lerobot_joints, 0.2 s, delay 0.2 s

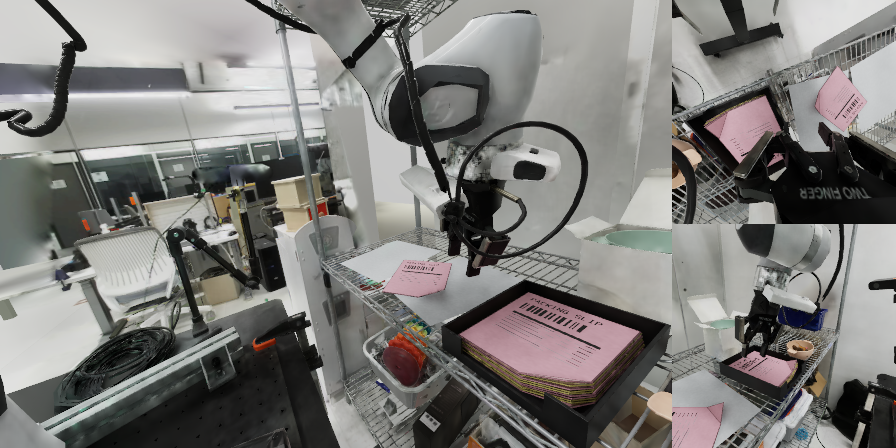R joints 5 32 -6 -109 31 142 -8, 647 34 140, 9 26 -96, 28 92 28, 56. Camera 308 -266 342, 32 92 -23, 92 -36 -16
{"j1.pos": 5.4, "j2.pos": 32.0, "j3.pos": -6.3, "j4.pos": -109.4, "j5.pos": 30.9, "j6.pos": 142.2, "j7.pos": -7.6, "grip.pos": 63}

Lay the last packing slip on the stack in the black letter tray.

{"j1.pos": 8.1, "j2.pos": 38.3, "j3.pos": -4.7, "j4.pos": -101.4, "j5.pos": 27.5, "j6.pos": 139.5, "j7.pos": -7.6, "grip.pos": 63}
